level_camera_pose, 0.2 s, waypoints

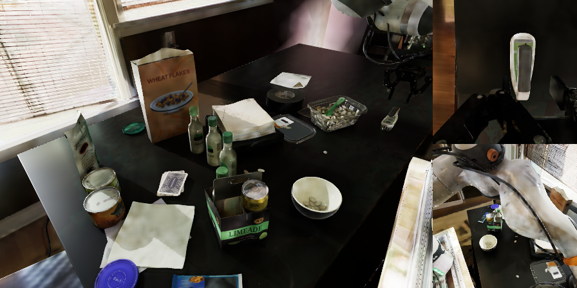R 614 430 821, -1 100 -2, -74 1 67, 50. Camera 541, -2 59 81, 100 4 0
R654608455499600498426501567050

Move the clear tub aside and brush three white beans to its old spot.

R655615455500600500425499566050
